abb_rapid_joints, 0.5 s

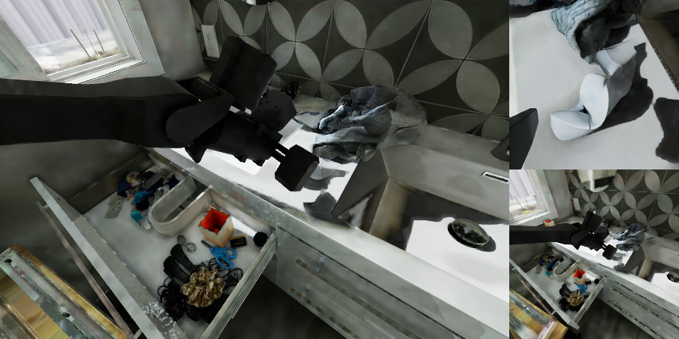R joints -16 137 116 -20 1 0, 616 -181 97, 71 -22 -67, -28 -96 1, 85. Camera 347 -319 361, 54 45 -71, 59 -80 -6
MoveAbsJ [-16.2,137.3,115.8,-20.4,0.5,-0.3], vmax, fine, tool0;
g_MoveTo 85.2;

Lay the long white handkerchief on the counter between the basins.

MoveAbsJ [-16.2,135.9,114.6,-20.7,0.5,-0.3], vmax, fine, tool0;
g_MoveTo 85.1;
